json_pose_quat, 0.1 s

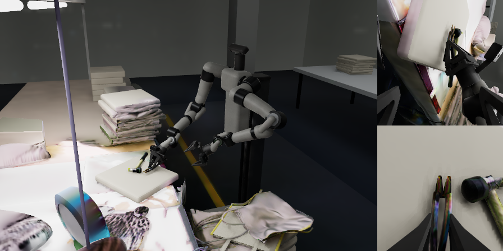R 535 21 65, 66 35 -66, 61 -76 21, 20. L 341 132 143, 80 -39 -46, 42 -20 89, 90. Camera 938 1686 942, -33 -88 -34, -93 35 0
{"right": {"position": [0.535, 0.021, 0.065], "rotation": [0.043, -0.846, -0.340, -0.408], "gripper": 0.020}, "left": {"position": [0.341, 0.132, 0.143], "rotation": [0.441, 0.723, 0.456, 0.274], "gripper": 0.090}}

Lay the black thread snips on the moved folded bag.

{"right": {"position": [0.535, 0.019, 0.054], "rotation": [0.040, -0.846, -0.342, -0.406], "gripper": 0.043}}
